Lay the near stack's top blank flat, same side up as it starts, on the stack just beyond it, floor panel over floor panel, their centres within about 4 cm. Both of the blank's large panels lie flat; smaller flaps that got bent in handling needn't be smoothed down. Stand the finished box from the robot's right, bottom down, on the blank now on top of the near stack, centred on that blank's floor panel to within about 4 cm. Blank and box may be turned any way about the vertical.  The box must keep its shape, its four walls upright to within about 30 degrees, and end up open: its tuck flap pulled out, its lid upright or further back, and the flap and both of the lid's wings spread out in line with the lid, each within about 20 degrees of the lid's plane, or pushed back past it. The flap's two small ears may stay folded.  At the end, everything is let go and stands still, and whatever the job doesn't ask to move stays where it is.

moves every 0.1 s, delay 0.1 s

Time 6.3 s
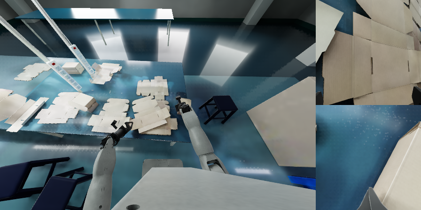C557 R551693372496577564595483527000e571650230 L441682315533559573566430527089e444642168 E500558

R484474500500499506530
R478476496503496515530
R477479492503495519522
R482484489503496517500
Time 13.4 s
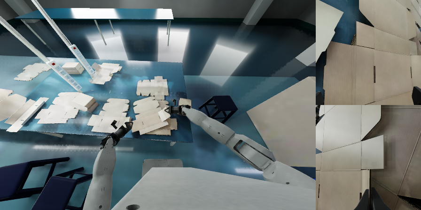C557 R516688355426560530567570526002e617630252 L441682315533559574566430527089e444642167 E500558

L502524499e475495499
L501523499e471494500
L497519499
L496517500
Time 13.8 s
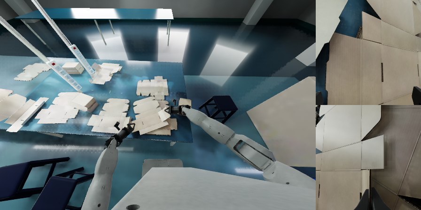C557 R516688355426560529567570526002e617630252 L442690314534559573566429526089e438641167 E500558

L506511503
L510507504e493500504
Re504496503 L510501507e493501505
Re504496504 L511499507
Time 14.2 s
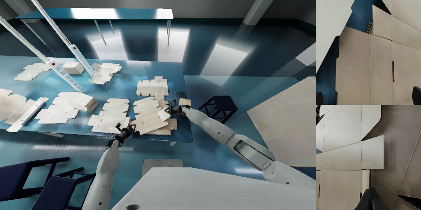C557 R516689355425560529566571525002e617630252 L446696314534560573566430527089e437641168 E500558

L509497507
L512495508
L511489506
L507481504
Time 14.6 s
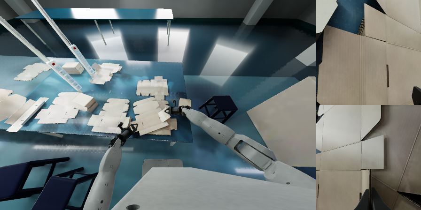C557 R516689354426560529567570525002e618629252 L449695316533560573566431528089e437641169 E500558

L506473504501501499460e494498499
L507470504501501499460e492498499
L504483503501501500460
L502498501500501500460
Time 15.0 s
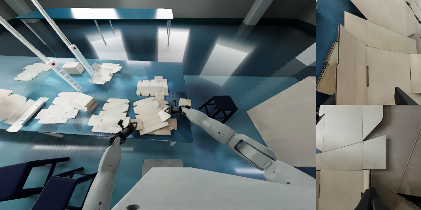C557 R516689354426560529567570525002e618629253 L451685318534559574566430526038e436641169 E500558

L501506500499500500462
L501506501500500500479e490498502
L501505501e489498502
L499508500
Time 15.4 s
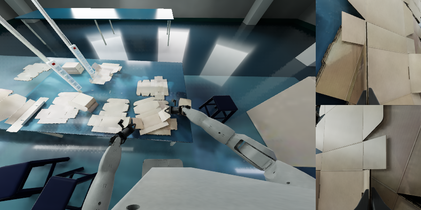C557 R516689355426560529567570525002e618629253 L451686318534558574566429526002e435641169 E500558

Re503497503 L499509500
Re503497503 L501510500
L502511499
L502510499
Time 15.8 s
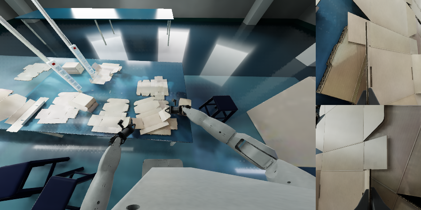C557 R517688355426560530567570525002e619628254 L450689318533559574566430526002e433640170 E500558

R499498500 L503502500
R499497500 L504495500
R499483500 L505480500
R499469499 L505467500
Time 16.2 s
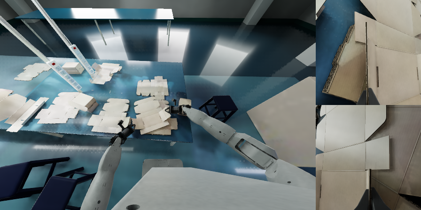C557 R516687355426561529568569525002e620628254 L450688318533560573567431527002e433640170 E500558

R499460500 L504460501e493497497
R502463500 L502462500e489496498
R502478500 L500477499
R500491500 L499491500
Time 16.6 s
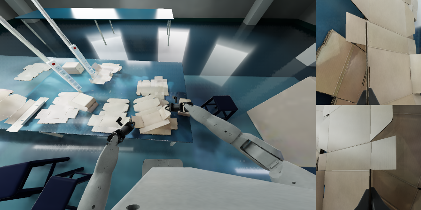C557 R516675354426560529567570525002e623626253 L451675319534559573566429526002e432640169 E500558

hold
R502502500
R502502500
R502502500
R502501500
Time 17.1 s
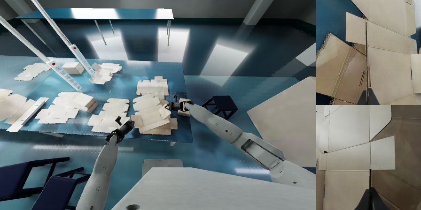C557 R515673354425560529566570525002e623626254 L451674319534559574566429526002e431640169 E500558

hold
hold
hold
hold
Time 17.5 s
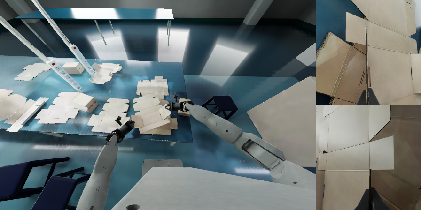C557 R516673354426560529567570525002e624625254 L451674319534559573566429526002e432640169 E500558

hold
B503496500
B505492500
B508488500
B510485500
B511484500
B512484500
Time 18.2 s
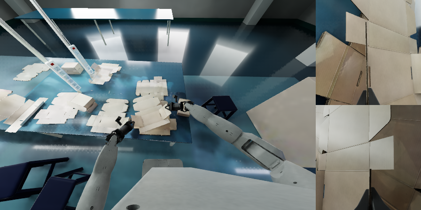C557 R516673359425560529566570525002e624625259 L451673323534559573566430526002e432639173 E500558

B512484500
B512484500
B512484500
B511484500
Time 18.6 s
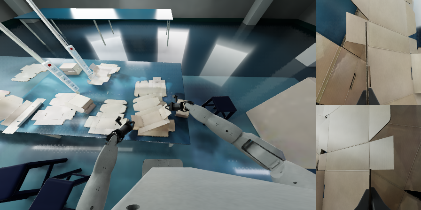C557 R519673356425560528566570526002e628625257 L455673320533559574566430527002e436639170 E500558

B511484500
B511484500
B512484500
B512484500
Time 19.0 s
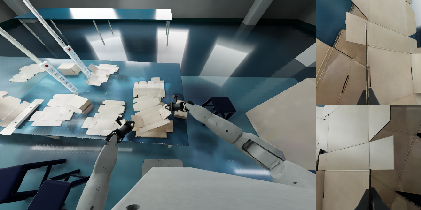C558 R518674354426560530567570525002e625626253 L453674319534559573566430526002e432640169 E500558

B512484500
B512484500
B511484500
B511484500
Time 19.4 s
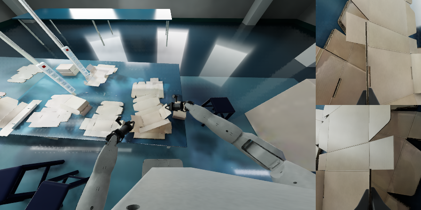C557 R515671358426560530567570524002e622623256 L450671322535559573566430525002e429637173 E500558

B511484500
B512484500
B512484500
B512484500
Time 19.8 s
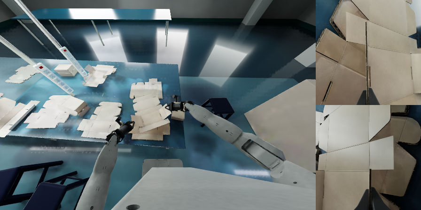C557 R519666359426560530567570524002e626619257 L454667323534559573566430526002e433633174 E500558

B512484500
B512484500
B511484500
B511484500
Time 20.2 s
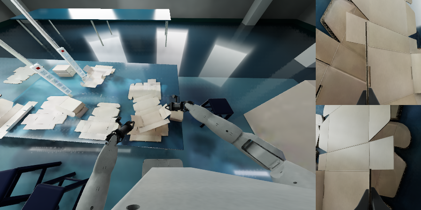C557 R518673357426560530567570524002e624625255 L453673321535559573566430525002e431639172 E500558

B511484500
B512484500
B512484500
B512484500
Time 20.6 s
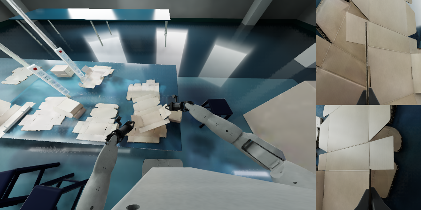C557 R516672355426560529567570525002e623624254 L451672319534559573566430526002e431638170 E500558

B512484500
B511484500
B511484500
B511484500
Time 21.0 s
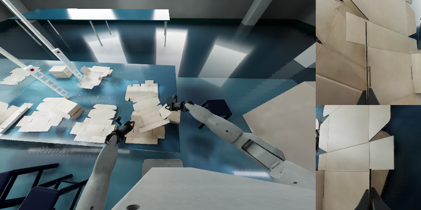C558 R517673354426560530567570525002e624625253 L452673319534559573566430526002e431639170 E500558

B512485500
B512485500
B512484500
B512484500
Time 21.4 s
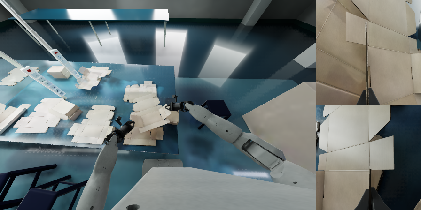C557 R518669358425560529566570525002e626621258 L454670321534559573566430527002e434635172 E500558

B512484500
B512484500
B511484500
B511484500
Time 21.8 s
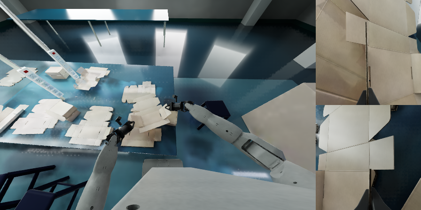C558 R519673355426560529567570525002e626625254 L454674319534559573566430526002e434639170 E500558

B511484500
B512484500
B512484500
B509488500
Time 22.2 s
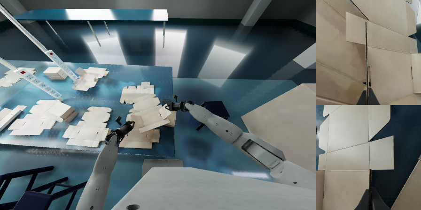C558 R519674352426560530567570524002e625626250 L453674317535559573566430526002e432640167 E500558

B506492500
B504496500
hold
hold
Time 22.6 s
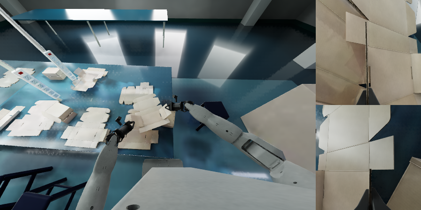C557 R516672356425560529566570525002e624624257 L452672320534559573566430527002e432639173 E500558

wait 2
R497500510500502500499 L495500514500502500498
R494500521500504500499 L490499528500503500498
R491498528501504500499 L487497538500504500498
R491494521 L491494529e473500529
R492494520501503500499 L491496527501502500498e469496528
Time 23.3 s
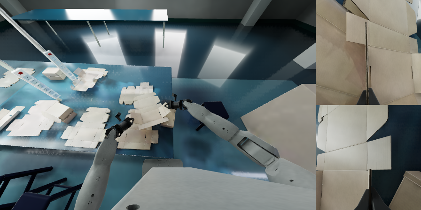C557 R515673363427561531568570522002e620625260 L449673329537559572566429524002e428640180 E500558

R492497522500503500499 L487499529500503502498
R491498527500504500499 L484500535500504502498
R492496520 L491494528e478496529
R492495519501503501499 L492495527501502500498e475493529
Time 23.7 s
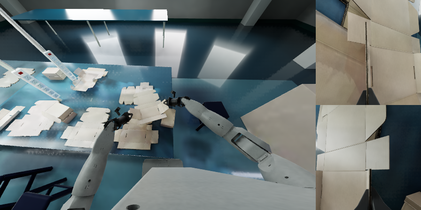C557 R513672372429561535569570519002e614625265 L445672341540559570568429521002e418639194 E500558

R492498522500503501499e487497515 L486498531500503501498
R491500527500504500499e483496518 L484501536499504501498
R493495521501503500499 L491495528
R492494521501503500499 L491494527501502500498e478489529
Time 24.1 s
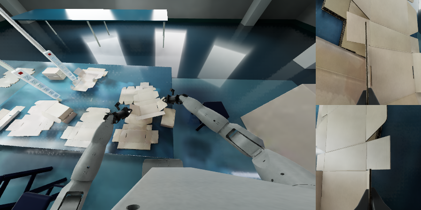C557 R510672380430561538570570516002e609624270 L441672352543560568569430518002e411637206 E500558

R491498522501503500499 L489499531501503500498e474485533
R490500527500504500499 L482502536500504502498
R492497520501503501499 L485493529
R492494520501503500499 L490492529501502500498
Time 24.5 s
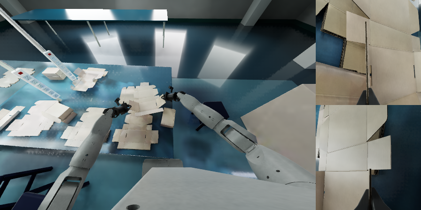C557 R507672388432561541570570513002e602624275 L437672363546560566570430515002e404633218 E500558

R492498522500503500499 L491498532501502500498e486486534
R492502526500504500499 L487502536500503501498e484482541
R491498519501503500499 L485491528
R491495520501503500499 L484488530501502501498
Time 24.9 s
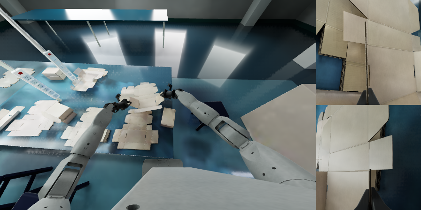C557 R505672396434560544571570510002e595622279 L434673374549560564570430512002e401629230 E500558

R491497523500503500499 L489495533501503500498e495486536
R492501526500504500499 L488501538500503501498e496483542
R492498518501503500499 L489493529
R491495520501503500499 L487489530501502500498
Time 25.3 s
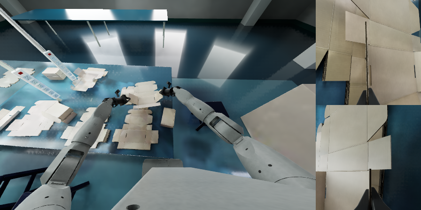C557 R502673404435561546571570507002e588620284 L431673384551560561571430510002e400624243 E500558

R491497523501503500499 L488494535501503500498e500482538
R491500527500504499499 L487500538500503501498e503479545
R491497519501503500499 L490493530e501482533
R490499520501503500499 L489496532501502500498e507483537
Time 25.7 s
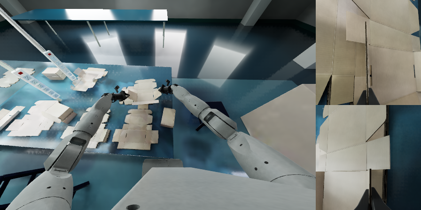C557 R500673412437561548572570505002e579616289 L427674395553560560571430507002e401619256 E500558

R491506524501503500499 L488502536501502500498
R494509525500503499499 L487506534500502501498
R490511523 L494509533
R490512522501502500499 L496511530
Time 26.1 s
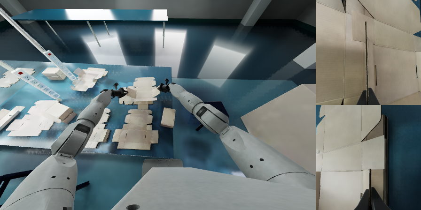C557 R498676420438560551571571503002e566610295 L421677405555560558571429505002e407613270 E500558

R490513520e427466520 L498511525501500500498
R490514516e441482515 L498510519
R488516511e462500510 L498513513
R487517506 L497516508
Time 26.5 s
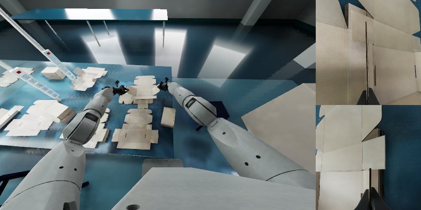C558 R498680422440560553572570502002e551603296 L422680409556559558571429503002e413612276 E500558

R491515505 L498517506
R497516504 L499515504e493518502
R501513504 L500510503e494511502
R501511502 L497505504
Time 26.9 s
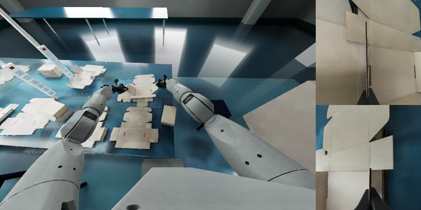C557 R498674429439560552571570502002e549597303 L425676415556559558570429504002e415608283 E500558

R500511500 L498506503
R499510500 L500507503
R499509500 L500508502
R500507500 L502505501
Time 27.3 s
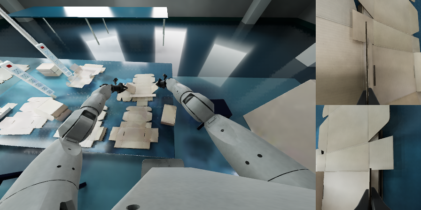C557 R492672427440560553571570502002e541596299 L417674414557559557571429503002e405607281 E500558

R500504500 L502501501
R501503501 L502502501
R501503501 L503502501
R500503500 L503501501
R500503500 L503502500
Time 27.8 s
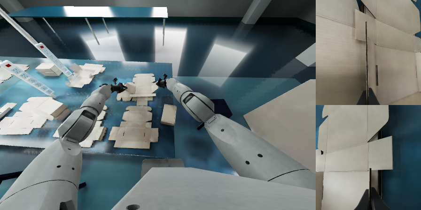C557 R492671427440560553571570502002e541596300 L416673414556560557571430503002e405607281 E500558

R500502500 L502501500
R501502500 L502501500e500497502
R500502500
R500502499
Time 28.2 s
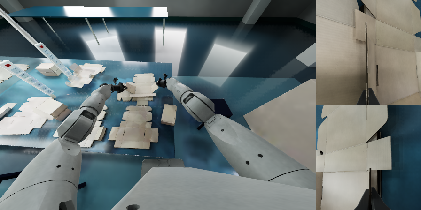C557 R492671427440560553571570502002e541596300 L417673414556560557571430503002e405606281 E500558

hold
L501502500
R500502499
R500502499
R500502499
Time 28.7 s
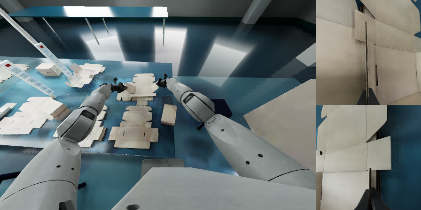C557 R492671427440560554571570501002e541596300 L417673414556560557571430503002e404606281 E500558

R499503499 L500502500
R499503499e499500500
L500502500
L500502500
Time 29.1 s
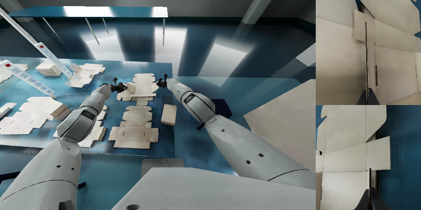C557 R493671427440560554571570501002e542596299 L417673414556559557571430503002e404606281 E500558

L499502500
L500502500
hold
R499500500500500500534 L500502500500500501533
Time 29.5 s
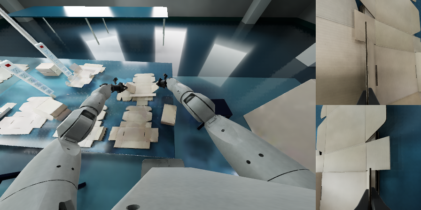C557 R493671427440560554571570501002e541596299 L417673414557559557571430503002e404606281 E500558

R499501500500500500534 L499502500500500501533
R501502500500500500524 L500501500500500500524
R502502500500500499506e507508498 L499501500500500500505
R502501501e507507498
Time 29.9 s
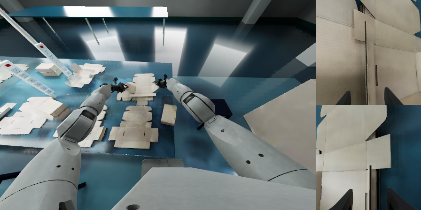C557 R492672427440560553571570501034e541596299 L417673414556560557571430503034e405606281 E500558

R503499502
R505501502
R505502501e501503499
R501503499
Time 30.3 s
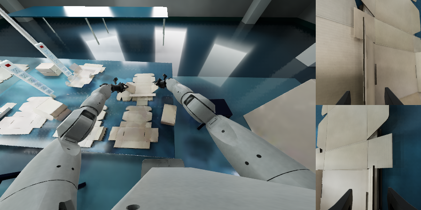C557 R493671427441560554572569501035e544599298 L417673414556560557571430503034e403606280 E500558

R510490487 L488488486
R522476475 L477474472
R536470465e586576453 L477469457e442502444
R554468459e587572448 L476476448e442498439
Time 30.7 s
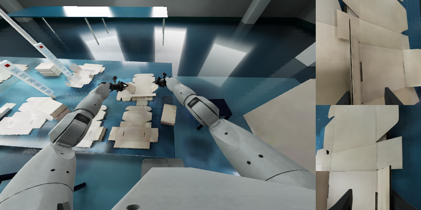C557 R491666425440560553571570502035e553606295 L415663409557558558571429502034e394606271 E500558

R558467457e581563448 L494481448e451496444
R555465456e575553451 L508484453e460494452
R548467461e563540458 L512489464
R549477462501501502500e558534460 L515498472500502502466
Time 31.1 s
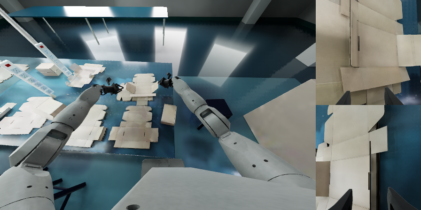C557 R503658416440560553571570501035e571619284 L415656392557559557571429502034e379605254 E500558

R547489464500502504500e552528462 L521501476501502503466
R540504470498502504500 L525501478501502502481
R535513474498502504500 L527504479500502502500e490496487
R529509475498502505500 L528507480501502503500e492496490
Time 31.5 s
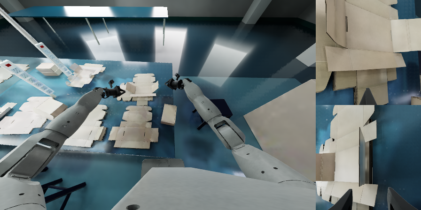C557 R520656405438557554567574498035e588627272 L425656384556560557573432500000e374604247 E500558

R527505475499502505500 L528505480501502504500
R530506476499502505500e533507475 L528501483502502503500
R532507475498502505500e536504474 L531504481501503503500
R537507478499503503500 L530507480501502503500
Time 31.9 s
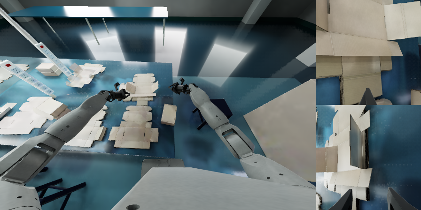C557 R526656396434552554561580497035e596631263 L435657378555562557576436497000e373603244 E500558

R536507478499503504500 L531507480501502502500
R531507475498502505500 L532507479501502503500
R529508474498501505500 L531507480501502503500
R527509473499501505500e530499472 L533506480501503502500
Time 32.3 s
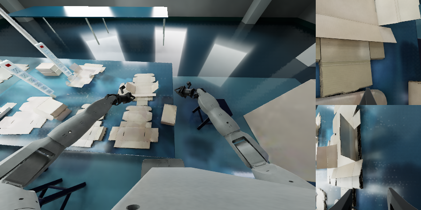C557 R540658386432548555554584493035e608632251 L448659369553563556579439494000e373605241 E500558

R526509473499502504500e530498472 L532507481501502503500
R527509473499502503500 L533507481501502503500
R519511471498502505540 L535506480501503502500e509516494
R512515467498502505540 L534505480501503502500e510517494
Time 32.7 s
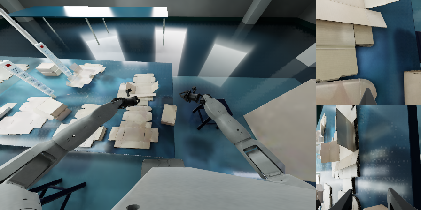C557 R549660376430544556548587491050e617632241 L460661362552565556582443490000e374608240 E500558

R508516466498502505540 L534507479501502502500
R504518464498502505521 L535507479501502502500
R504518464498502505509 L534506480501502503500
R503517465498502505500 L533505481501502502500
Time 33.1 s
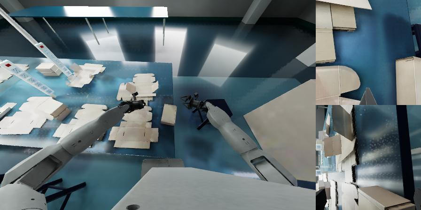C557 R550666363428540557541591488089e621633228 L472663354550567555584447488000e378613238 E500558

R503517464498502505500 L534504482501503502500
R502517464499502505500 L534505481501503502500
R502517464499501505500 L534504481501502502500e516519496
R503518463498501504500 L534504481501502502500e518520496
